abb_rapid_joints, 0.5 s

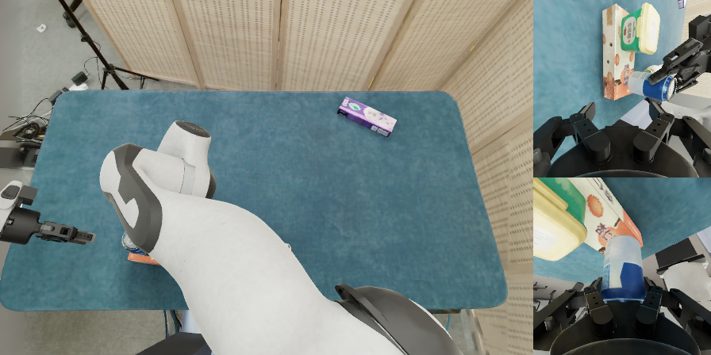R joints 47 35 -3 -98 54 112 10, 345 302 137, -58 45 -68, -65 -76 5, 61. L joints 17 18 29 -128 -36 96 26, 337 434 130, -6 -76 -64, -1 -64 77, 85. Camera 263 -1 839, 36 2 -93, 8 -100 1
T_ROB_R: MoveAbsJ [47.1,34.8,-3.4,-98.3,53.7,112.1,9.8], vmax, fine, tool0;
T_ROB_R: g_MoveTo 61.5;
T_ROB_L: MoveAbsJ [17.4,18.3,29.5,-128.0,-36.0,96.2,26.0], vmax, fine, tool0;
T_ROB_L: g_MoveTo 84.9;

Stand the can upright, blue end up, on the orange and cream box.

T_ROB_R: MoveAbsJ [45.4,38.1,-2.0,-94.7,55.9,111.0,6.4], vmax, fine, tool0;
T_ROB_R: g_MoveTo 21.4;
T_ROB_L: g_MoveTo 85.0;
